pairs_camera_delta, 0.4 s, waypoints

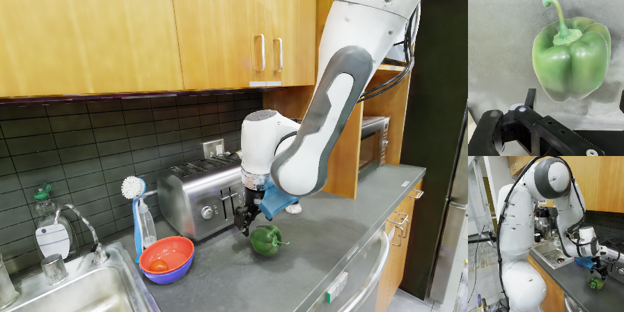R 69 208 632, 4 86 50, -80 33 -50, 86. Camera 438, -7 -96 -26

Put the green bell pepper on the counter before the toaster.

position x=+12 y=-65 z=-44 rotation rx=-0.3 ry=-0.6 rz=-1.2
